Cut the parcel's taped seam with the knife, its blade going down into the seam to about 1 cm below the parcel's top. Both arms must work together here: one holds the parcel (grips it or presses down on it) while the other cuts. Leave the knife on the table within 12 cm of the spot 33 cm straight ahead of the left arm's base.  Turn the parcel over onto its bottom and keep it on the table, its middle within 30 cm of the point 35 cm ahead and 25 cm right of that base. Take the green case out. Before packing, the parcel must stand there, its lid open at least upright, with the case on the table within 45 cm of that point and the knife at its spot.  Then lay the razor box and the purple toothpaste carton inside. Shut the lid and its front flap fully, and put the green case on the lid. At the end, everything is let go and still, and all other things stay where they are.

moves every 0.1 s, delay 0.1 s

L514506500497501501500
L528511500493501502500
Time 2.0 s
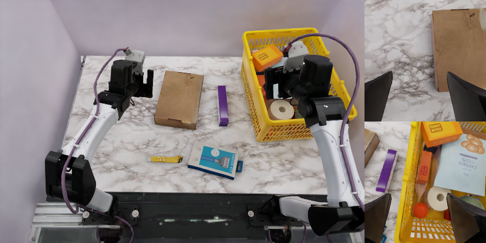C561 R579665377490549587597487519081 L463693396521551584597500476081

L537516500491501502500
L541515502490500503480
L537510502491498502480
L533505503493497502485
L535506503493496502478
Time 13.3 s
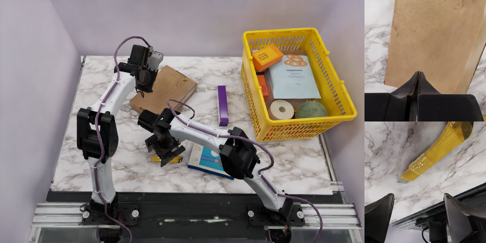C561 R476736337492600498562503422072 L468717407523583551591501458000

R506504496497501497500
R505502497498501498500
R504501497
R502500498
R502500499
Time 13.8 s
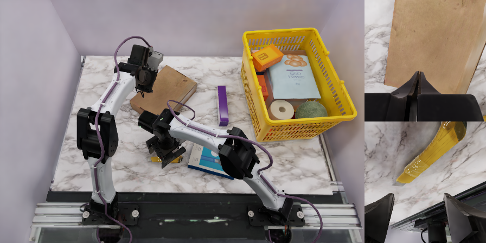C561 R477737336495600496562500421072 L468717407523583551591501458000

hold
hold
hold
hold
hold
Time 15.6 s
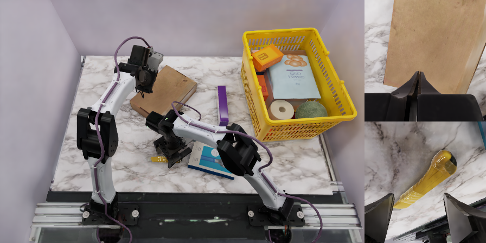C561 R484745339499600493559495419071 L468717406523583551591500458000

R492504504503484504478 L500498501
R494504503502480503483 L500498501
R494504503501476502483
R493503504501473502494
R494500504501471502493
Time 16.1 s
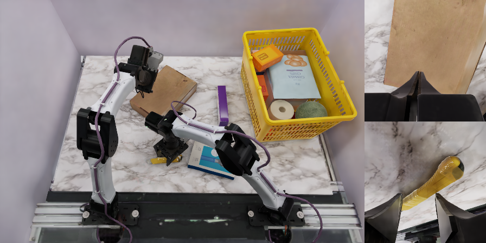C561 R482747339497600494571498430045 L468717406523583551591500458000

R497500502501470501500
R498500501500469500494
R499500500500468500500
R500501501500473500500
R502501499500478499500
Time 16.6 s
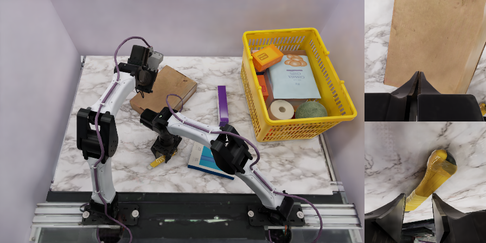C561 R480747341497600494589500455037 L468717406523583551591500458000

R502499498500489499506
R500497497500498500506
R498494495500508500516
R497491493500515500512
R493485492501522501509
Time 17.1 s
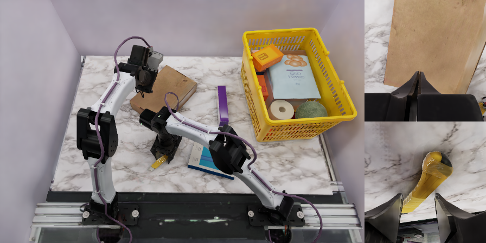C561 R482747340499600492592498461049 L468717406523583551591500458000

R488482490502525502500
R484478489503527502500
R480475489504527503500
R482477493504520504500
R486481497504513504500
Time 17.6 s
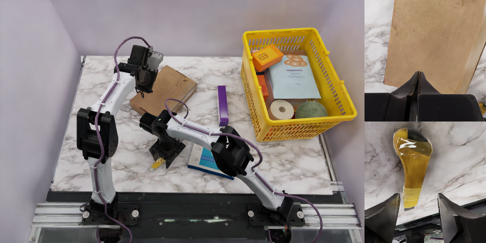C561 R480745336500600491577494437054 L468717406523583551591501458000

R490485500503507504500
R492488501503503504500
R493488501503501504500
R493488501503500504500
R493487501503500504500
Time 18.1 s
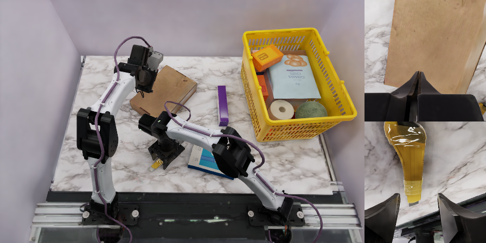C561 R479744335498600492571496430054 L468716407523583551591501458000

R495490500503499503500
R497495499
hold
R501504500
R502504501
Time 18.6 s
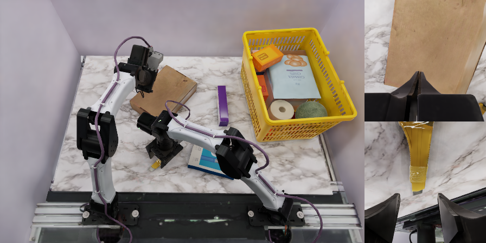C561 R477739335494600495572501430054 L468716407523583551591501458000

R502504502
R502504502
R502504501
R502504501
R502503501
R502503500
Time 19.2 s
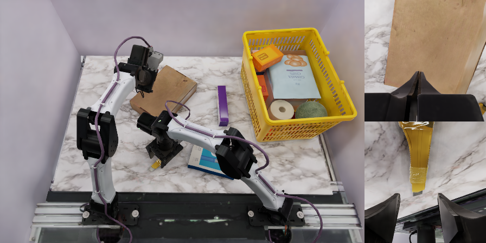C561 R477740335495600495572501430054 L468716407523583551591501458000

R501503500
R501503500
R501503500
R501503500
R501503500
R501503500
R501503500
R499507499499504499500
R496512499499507499500
R496515499499507499500
R496516499499506500500
R497514499500504500500
R496512499500503501500
R495510499
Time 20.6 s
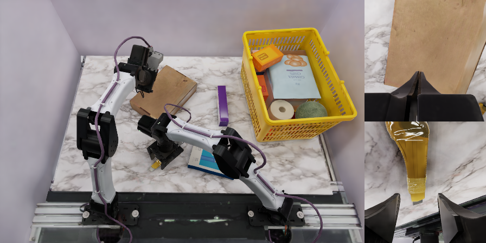C561 R477744335496600494568498427054 L468716407523583551591501458000

R495508499
R496509499
R496509499
R497508498
R497506498
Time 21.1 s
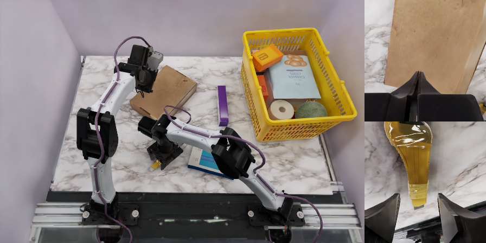C561 R477746336496600495568499427054 L468716407523583551591501458000

R497504499500502501460
R497503499500502501460
R497503498500501501460
R498502498500501500476
R498503498500501500476
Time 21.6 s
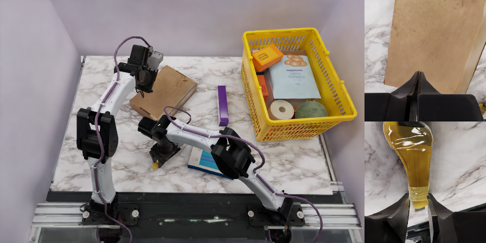C561 R477747336496600495568499426024 L468716407523583551591501458000

R499503498500501500476
R499502498
R499502497
R499502498
R499502498
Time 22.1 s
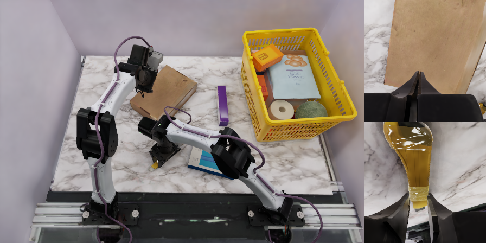C561 R476747336496600495567499426024 L468716407523583551591501458000

R500502498
R500503498
R500502498
R499502498
R500487498 L505506506
R500472498 L510512511
R499468498 L511514513
R498454499 L513525515
R498445500 L514537515495500501500
R501448499 L512539513494499501500
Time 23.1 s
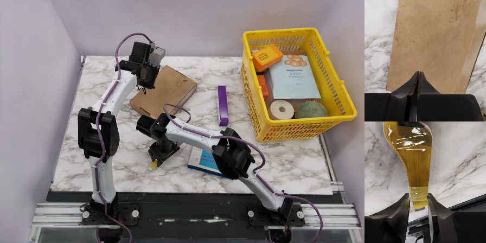C561 R476742336495600495567499426024 L471714411525580555590501457000

R510454506506496503490 L511540512494499501500
R522464511511493503490 L510538511495498501500
R527465521517489505490 L508535509496498500500
R522455534523485509490 L506535507496498501500
R513451546527482512490 L503536503496498501500
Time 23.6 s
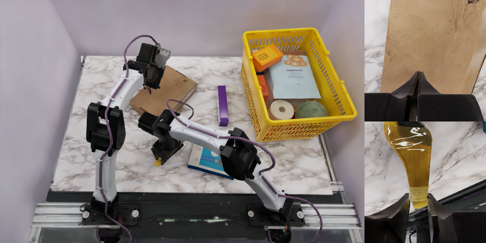C561 R481734335497600500571502429024 L475721415525581553590501456000

R512455553529481512490 L501537501496498501500
R513462554529480509490 L500539499496498501500
R513464553529480507490 L499544496494498501500
R510462554530479507490 L499544493493499502500
R509459555530479507490 L499539493493499502500
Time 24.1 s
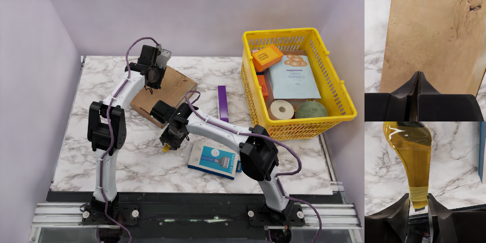C561 R488727349488597523582523447024 L476724417526579556590501456000

R510457557531479507490 L499536492493499502500
R509456558532480506490 L498536492492499502500
R510456558532480505490 L498536491492499502500
R508455558533480505490 L498533491492499502500
R508453558534480505490 L498524492494499501500
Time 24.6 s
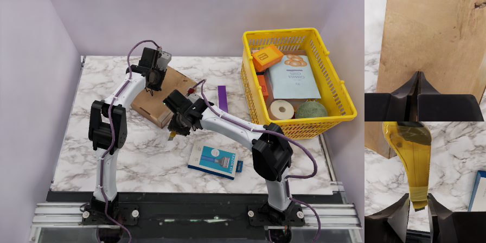C561 R494723364478588543589536473024 L476728417525580554590501457000

R508452558534480505490 L499512495496499501500
R507450559535480505490 L499512495496499501500
R505448558535480506490 L499512495497499501500
R504447556535480506490 L499512495497500501500
R503446554536479506490 L499512495497500501500
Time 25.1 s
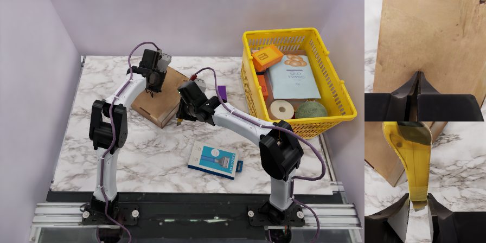C561 R500720381468574559592538501024 L476730417525581553591501458000

R502443553536479507490 L499512495496500501500
R502442552537479507490 L499512495497500501500
R501440551538479507490 L499512495497500501500
R501441550539480506490 L499512495496500501500
R501443549539480506490 L499512495496500501500
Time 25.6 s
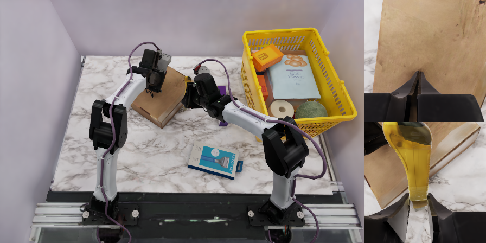C561 R505716396455556570589535529024 L476730417525581554591501458000

R501448548539480505490 L499512495496500501500
R502455546538480504490 L499512495496500501500
R503463544537481502490 L499512495496500501500
R503467541537481502490 L499512495497500501500
R503467539538481502490 L499512495496500501500
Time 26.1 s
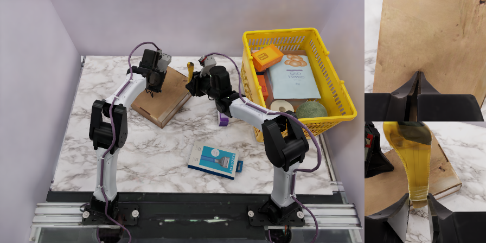C561 R509711411441533574581525553024 L476730417525581554591501458000

R502467534537483503490 L499512494496500501500
R502466530535484503490 L499512495496500501500
R499469521530488503490 L499512495496500501500
R497472514525491503490 L499512495496500501500
R495474510521494503490 L499512495496500501500
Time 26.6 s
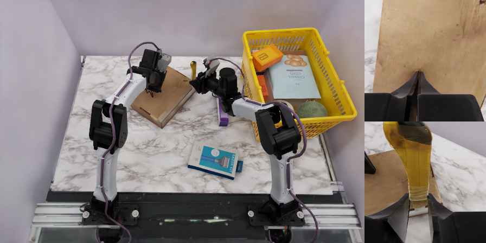C561 R512717421432517571573512567024 L476730417525581554591501458000

R496478507518495503490 L499512495496500501500
R497483506515496503490 L499512495496500501500
R498483505513496502490 L499512495496500501500
R499483505512497502490 L499512495496500501500
R500481505512497502490 L499512495496500501500
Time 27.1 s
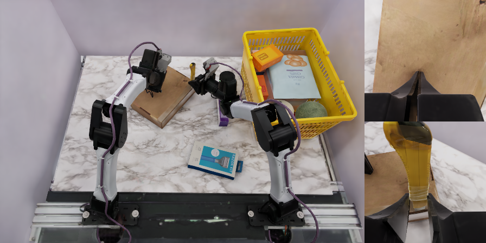C561 R511719422430512570571509570024 L476730417525581554591501458000

R500482505512497502490 L499512495496500501500
R500485504512497501490 L499512495496500501500
R500487505511497501490 L499512495496500501500
R500486504511498501490 L499512494496500501500
R500486505510498501490 L499512494496500501500
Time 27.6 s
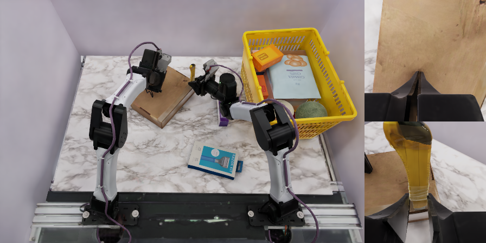C561 R511720422429509570571508571024 L476730417524581554591501458000

R500486504509498500490 L499512494496500501500
R500486504508498500490 L499512494496500501500
R500487504508498500490 L499512494496500501500
R500486504508498500490 L500512494496500501500
R500487504508498500490 L500512494496500501500
R501487504507498500490 L500512494496501501500
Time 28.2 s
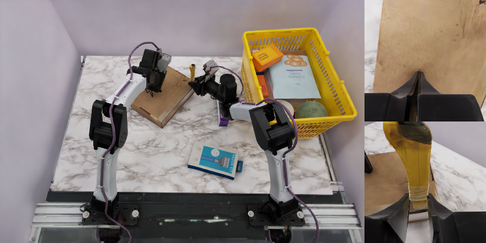C561 R511720422428507569570506571024 L476730417524581554591501458000

R501487504505499501490 L500512494496501501500
R501488504504500501490 L500512493496501501500
R500488504503500501490 L500512494496501501500
R500489504503501501490 L500512494496501501500
R500489503503501502490 L500512494496501501500
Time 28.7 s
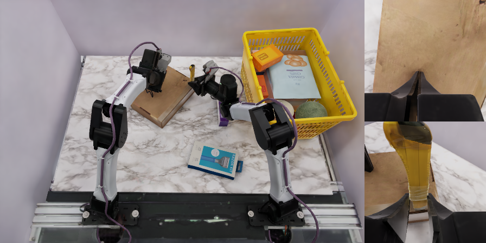C561 R511720422427506568568503573024 L476730417524581554591501458000

R499489503503501502490 L500512494496501501500
R500489503 L500512494496501501500
R500492503 L500512493496501501500
R500495502 L500512493496501501500
R501503499 L500512493496501501500
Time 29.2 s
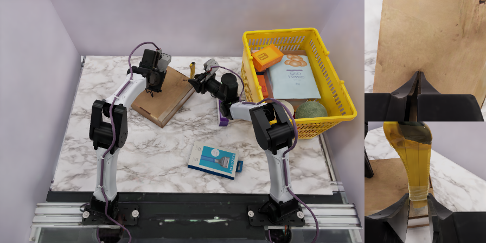C561 R511716423427501569569500573024 L476730417524581554591501458000

R501507498496500499490 L500512493496501501500
R501508498496500499490 L500512493496501501500
R501508498496500499490 L500511493496501501500
R501507498496500499490 L500511493496501501500
R501506498497500499490 L500511493496501501500
R501505498 L500511493496501501500
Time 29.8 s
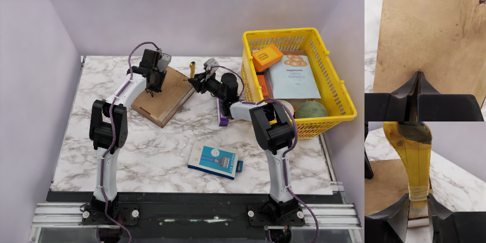C561 R511716423427502569569501573024 L476730417524581554591501458000

R500503499 L500511493496501501500
L500511493496501501500
L500512493496501501500
L500511493496501501500
L500512493496501501500
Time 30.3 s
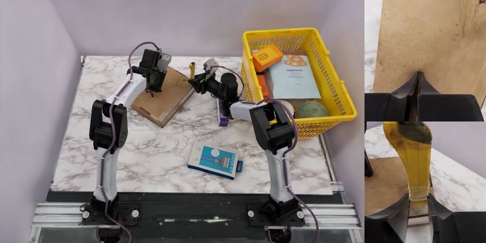C561 R511717423427503569569501573024 L476730417524581554591501458000

R503501498 L500512493496501501500
R505502496 L500512493496501501500
R506503495 L500511493496501501500
R504503495 L500512493496501501500
R502499498 L500511493496501501500
R502496499 L500511493496501501500
R501496499 L500511493496501501500
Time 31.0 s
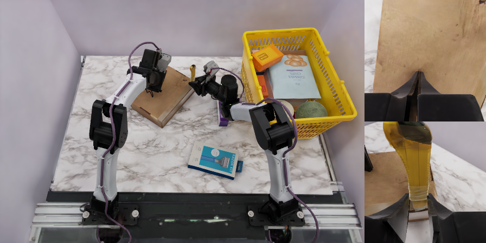C561 R512720422427506569569502573024 L476730417524581554591501458000

R501496499 L500512493496501501500
R501496499 L500511493496501501500
R501496499 L500511493496501501500
R501496499 L500511493496501501500
R500496499 L500511493496501501500
R500496500 L500511493496501501500
R500497500 L500511493496501501500
R500498500 L500511493496501501500
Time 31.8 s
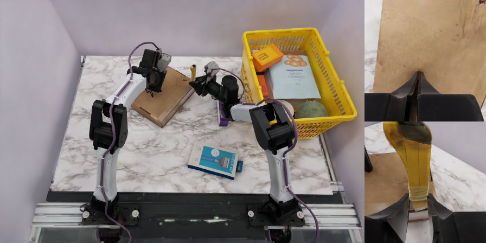C561 R512719422428504569569502572024 L476730417524581554591501458000

L500512493496501501500
L500511493496501501500
L500512493496501501500
L500511493496501501500
R499503499 L500512493496501501500
R498505500 L500511493496501501500
R497507501 L500511493496501501500
R497509501 L500511493496501501500
R497512501 L500511493496501501500
R497516502 L500511493496501501500
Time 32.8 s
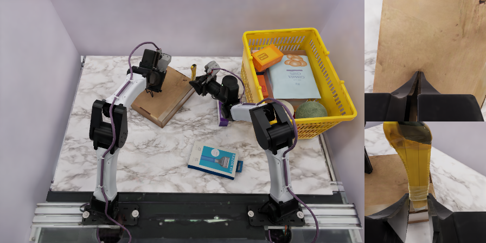C561 R512718422428503569569501572024 L476730417524581554591501458000

R498521502 L500512493496501501500
R499527501 L500511493496501501500
R500531500 L500512493496501501500
R500532499 L500511493496501501500
R500537498497500499490 L500512493496501501500
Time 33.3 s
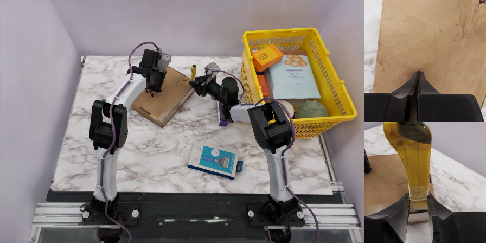C561 R512719422427500569569500573024 L476730417524580554591501458000

R500540498496500498490 L500511493496501501500
R501542498494500497490 L499511493496501501500
R501542498493501496490 L499512493496501501500
R501545497492501496490 L500512492496501501500
R501548497491501495490 L499512492496501501500
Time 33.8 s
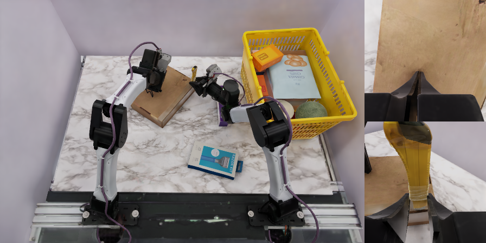C561 R512720422427495568568498573024 L476730418524580555591502458000

R502551497491501495490 L499512492496501501500
R502554497490501495490 L500512492495501501500
R502554497489501495490 L500512492495501501500
R501551497489501495490 L500511492495501501500
R501550497488502494490 L500512492495501501500
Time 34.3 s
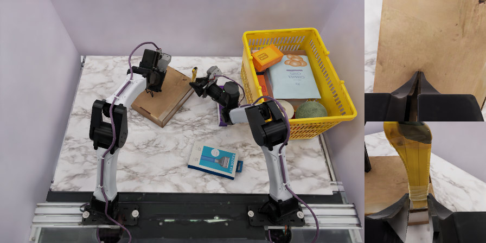C561 R513721422426492567568497574024 L476730418523580555591502459000

R501550497488502494490 L500512492495501500500
R502550497488502494490 L500512492495501500500
R501550497488502494490 L500512492495501501500
R501549497488502494490 L500512492495501501500
R502549497487502494490 L500512491495501500500
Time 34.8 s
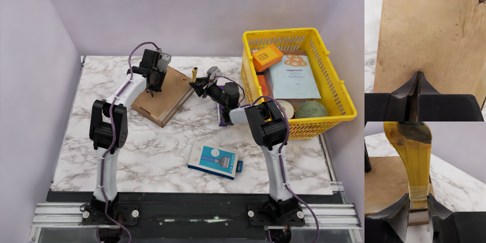C561 R513721422426491567568497574024 L476730418523580555591502459000

R502549497487502494490 L500511491495501500500
R501549497487502493490 L500512491495501500500
R502557495484502492490 L500512491495501500500
R502564493480501491490 L500512491495501500500
R503571491477501490490 L500512491495501500500
R503578488474501488490 L500512491495501500500
R503577488475501489490 L500512491495501500500
R503576489475501489490 L500512491495501500500
R503576489475501489490 L500511491495501500500
R503576489475501489490 L500512491495501500500
R503576489475501489490 L500512491495501500500
R503576488475501489490 L500512491495501500500
R503576489475501489490 L500511491495501500500
R503576489475501489490 L500512491495501500500
R503576488475501489490 L500512491495501500500
R503576489475501489490 L500512491495501500500
R503576488475501489490 L500511491495501500500
R503576488475501489490 L500512491495501500500
R503576489475501489490 L500511491495501500500
R500500500500500500490 L500511491495501500500
L500512491495501500500
R500503500 L500511491495501500500
R500505500 L500512491495501500500
R499510499494501497490 L500512491495501500500
R499514499489501495490 L500512491495501500500
R498519499485501493490 L500511491495501500500
R498524498481502491490 L500512491495501500500
R495525494482502491490 L500511491495501500500
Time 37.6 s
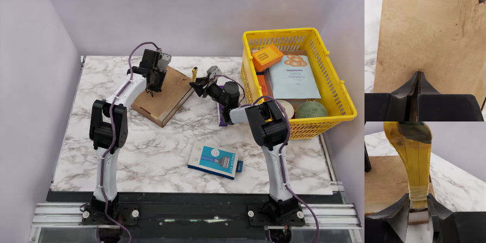C561 R513721422426494567568499574024 L476730418523580555591502459000

R491524490485502492490 L500512491495501500500
R486508485492501495490 L500512491495501500500
R483496482497501497490 L500511491495501500500
R480492475 L500512491495501500500
R476490471 L500512491495501500500
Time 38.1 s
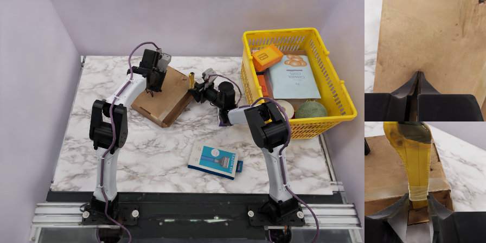C561 R510730418428510568569506572024 L476730418523580555591502459000

R475489469502500498490 L500512491495501500500
R474488469 L500511491495501500500
R475486470503501499490 L500512491495501501500
R475485470504501500490 L500512491495501501500
R475484471504501500490 L500512491495501501500
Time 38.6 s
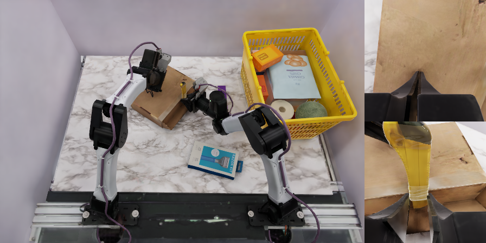C561 R501731406427513567568506573024 L476730418523580555591502459000

R475484471504502500490 L500512491495501500500
R475483471504502501490 L500512491495501500500
R474483470505502501490 L500512491495501501500
R474483470505501501490 L500512491495501500500
R475483472505501501490 L500512491495501500500
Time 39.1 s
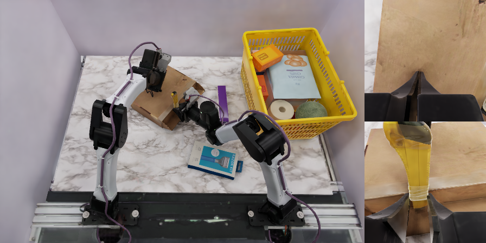C561 R492731394427514567568504573024 L476730418523580555591502459000

R481483480504501501490 L500511491495501500500
R483483483504501502490 L500512491495501500500
R485483485504501502490 L500512491495501500500
R485483484504500502490 L500512491495501500500
R484483483504500502490 L500512491495501500500
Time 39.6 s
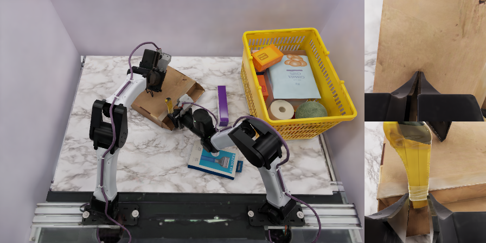C561 R487731388429514569570503572024 L476730418523580555591502459000

R487483487503500502490 L500512491495501500500
R489483490503500502490 L500512491495501500500
R490483491503500502490 L500512491495501500500
R489483490503499502490 L500512491495501500500
R487483488503499502490 L500512491495501500500
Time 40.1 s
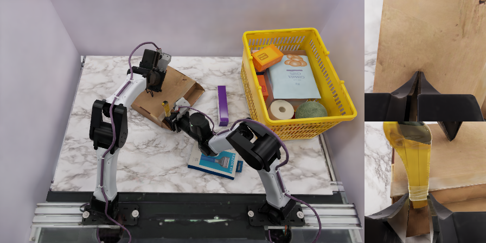C561 R485731384429514569570502572024 L476730418523580555591502459000

R487483488503499502490 L500512491495501500500
R489483490503499502490 L500512490495501500500
R490483491503499502490 L500512490495501500500
R491483493503498503490 L500512490495501500500
R492483494503498503490 L500512490495501500500
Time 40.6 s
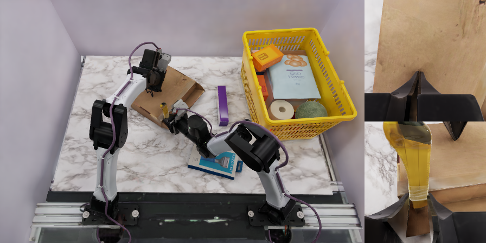C561 R483731382429514569570501571024 L476730418523580556591502459000

R493483495503498503490 L500512490495501500500
R493483495503499503490 L500512490495501500500
R494484496503499503490 L500512490495501500500
R496485498503499502490 L500512490495501500500
R498489501 L500512490495501500500
R499494501 L500512490495501500500
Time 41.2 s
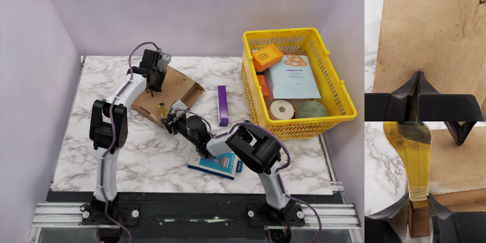C561 R481728381428512569569501572024 L476730418523580556591502459000

R499498501 L500512490495501500500
L500512490495501500500
L500512490495501500500
R501485501 L500500490495501500500
R503470501 L500489490495501500500
R505457501 L500478490495501500500
R506450502 L501467491495501500500
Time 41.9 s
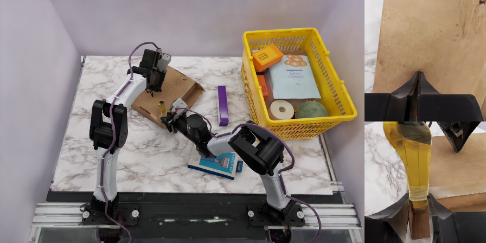C561 R481722381428510569569501572024 L476730418523580555591502459000

R504461499499495500490 L496456484498505497500
R501476496498490499490 L492445480503508494500
R499487494497486499490 L489436477508511490500
R499495496497489498490 L489433481510509491500
R498495495497487500490 L485426483515510489514
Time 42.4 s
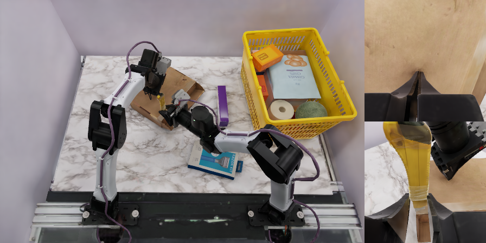C561 R481707378422506562562502578024 L474728409527586544589496454000

R495493494498485501490 L485426482518512488511
R494491493499483502490 L483430473518515487510
R495492495499487502490 L488435486518512489500
R494492495499486503490 L490432488521513488513
R494492493499484503490 L491435485522515487513
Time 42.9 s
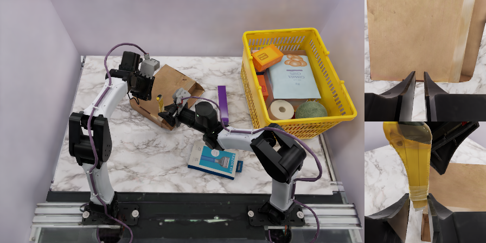C561 R480705375413505549549503587024 L467717398539580544584489446013

R492491493499482504490 L488439475521516486510
R492492493499481504490 L485433472523516486515
R491495492499480504490 L487430473525517485514
R491501491498481504490 L490433472525517486510
R491506490497480503490 L492437469526518485515
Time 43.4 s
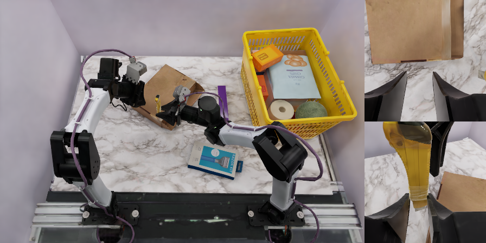C561 R477700371405499530530503595024 L460708387556569546575482436037

R491510490496479502490 L492440466526518485514
R492508492497480502490 L494444467525517486511
R493506491497479502490 L497442465526518486509
R493506490497478502490 L502444460527519486509
R494508491497481501490 L504450462524517487506
